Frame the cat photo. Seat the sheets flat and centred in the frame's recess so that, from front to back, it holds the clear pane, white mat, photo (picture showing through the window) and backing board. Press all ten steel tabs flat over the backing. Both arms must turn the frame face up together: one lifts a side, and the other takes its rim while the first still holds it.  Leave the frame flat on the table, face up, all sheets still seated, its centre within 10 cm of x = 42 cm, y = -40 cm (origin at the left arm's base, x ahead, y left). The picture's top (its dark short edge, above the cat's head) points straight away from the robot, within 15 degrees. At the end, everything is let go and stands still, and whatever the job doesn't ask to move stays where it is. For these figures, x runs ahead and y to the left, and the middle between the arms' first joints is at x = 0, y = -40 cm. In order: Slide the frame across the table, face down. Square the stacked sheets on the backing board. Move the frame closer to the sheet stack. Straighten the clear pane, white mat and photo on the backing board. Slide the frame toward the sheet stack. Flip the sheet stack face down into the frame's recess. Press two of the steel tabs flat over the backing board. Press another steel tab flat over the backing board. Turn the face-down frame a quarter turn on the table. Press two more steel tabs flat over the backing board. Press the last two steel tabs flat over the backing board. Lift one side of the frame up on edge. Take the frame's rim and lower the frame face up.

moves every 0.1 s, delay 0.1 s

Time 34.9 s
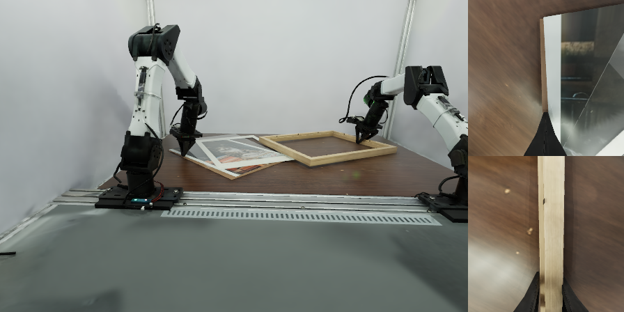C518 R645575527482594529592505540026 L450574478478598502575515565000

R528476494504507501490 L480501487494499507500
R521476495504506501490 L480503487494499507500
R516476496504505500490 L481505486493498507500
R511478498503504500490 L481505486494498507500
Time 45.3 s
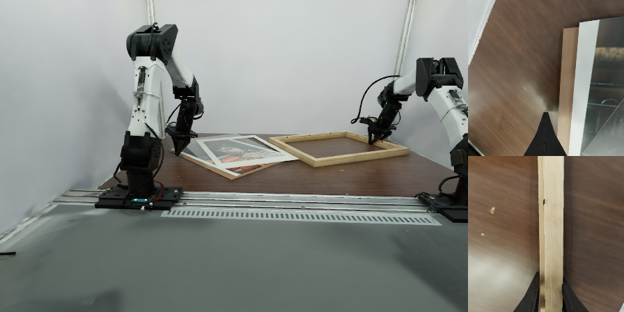C518 R656575524487594533595502532026 L445573476472596499573522565000

L504509498
L506507500
R501501502 L507504504
R501501502 L510503508
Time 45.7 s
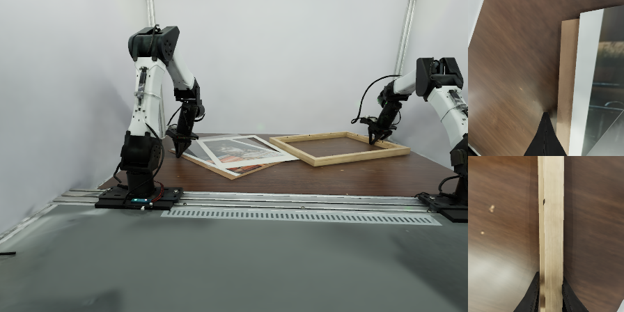C518 R656575523488594532595502532026 L446575475472596497573523565000

R501501503 L513503512499501500500
R501501502 L514503513499502499500
R500501502 L513503512499503499500
L513503514499504499500
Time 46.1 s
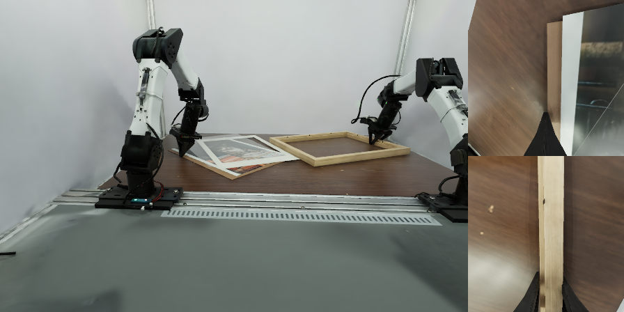C518 R656575523488594531595502532026 L448575478471596496573525563000

L517503519500506499500
L519503522500507499500
L519504521500508498500
L518504521500510498500
